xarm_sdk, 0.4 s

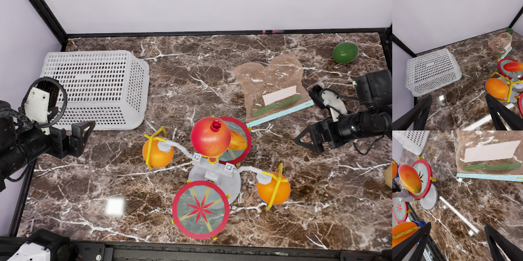R 304 -229 134, 16 57 -80, 50 -75 -43, 95. L 269 313 291, 75 -28 -59, -35 -94 0, 93. Camera -6 -5 850, 41 8 -91, 4 -100 -7
right.set_servo_cartesian([304.4, -228.6, 133.6, -151.6, -24.1, 21.3])
right.set_gripper_position(844)
left.set_servo_cartesian([269.0, 313.1, 290.8, 179.9, -53.6, -20.2])
left.set_gripper_position(831)

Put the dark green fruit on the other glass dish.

right.set_servo_cartesian([432.8, -300.9, 125.2, -171.1, -25.3, -1.1])
right.set_gripper_position(850)
left.set_servo_cartesian([269.0, 313.0, 290.9, 179.9, -53.7, -20.2])
left.set_gripper_position(836)
